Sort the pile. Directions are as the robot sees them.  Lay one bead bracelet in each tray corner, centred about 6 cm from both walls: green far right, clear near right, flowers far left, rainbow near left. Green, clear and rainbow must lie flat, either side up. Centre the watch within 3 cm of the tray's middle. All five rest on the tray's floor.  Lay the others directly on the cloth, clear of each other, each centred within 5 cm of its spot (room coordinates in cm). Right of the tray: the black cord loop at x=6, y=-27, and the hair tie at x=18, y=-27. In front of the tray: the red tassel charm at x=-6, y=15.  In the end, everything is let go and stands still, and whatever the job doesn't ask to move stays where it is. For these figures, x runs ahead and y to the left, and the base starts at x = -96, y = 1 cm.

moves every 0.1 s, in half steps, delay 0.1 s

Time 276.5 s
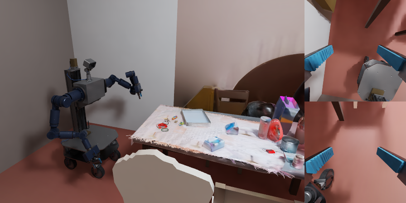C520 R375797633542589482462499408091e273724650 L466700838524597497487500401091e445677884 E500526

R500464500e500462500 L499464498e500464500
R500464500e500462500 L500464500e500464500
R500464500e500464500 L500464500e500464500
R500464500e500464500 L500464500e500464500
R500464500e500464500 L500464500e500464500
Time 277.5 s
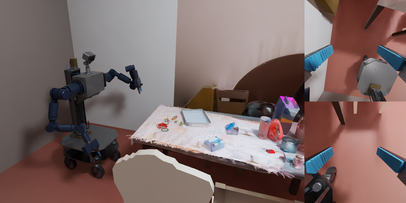C520 R375779634542589482462499408091e273707650 L465683838524597497487500401091e445659884 E500526

R500464500e500464500 L500464500e500464500
R500464500e500464500 L500464500e500464500
R500464500e500464500 L500464500e500464500
R500464500e500464500 L500464500e500464500
R500464500e500464500 L500464500e500464500
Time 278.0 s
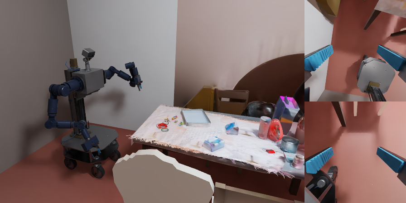C520 R375770634542589482462499408091e273698650 L465674838524597497487500401091e445651884 E500526

R500464500e500464500 L500464500e500464500
R500464500e500464500 L500464500e500464500
R500464500e500464500 L500464500e500464500
R500464500e500464500 L500464500e500464500
R500462500e500462500 L500464500e500464500
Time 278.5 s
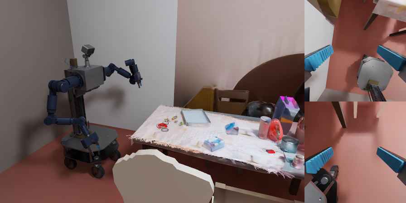C520 R375761634542589482462499408091e273689650 L465666838524597497487500401091e445642884 E500526

R500464500e500462500 L500462500e500464500
R500464500e500464500 L500462500e500464500
R500464500e500464500 L500464500e500464500
R500464500e500464500 L500464500e500464500
R500464500e500464500 L500464500e500464500
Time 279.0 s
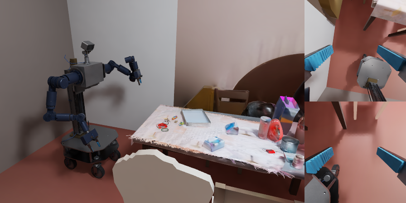C520 R375753634542589482462499408091e273681650 L465657838524597497487500401091e445634884 E500526

R500478500e500478500 L500478500e500478500
R499492498e500492500 L500492500e500492500
R502498499e500498500 Le500498500
Re500500500 Le500500500
Re500498500 Le500500500
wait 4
B505499498
B510497496
B514495494
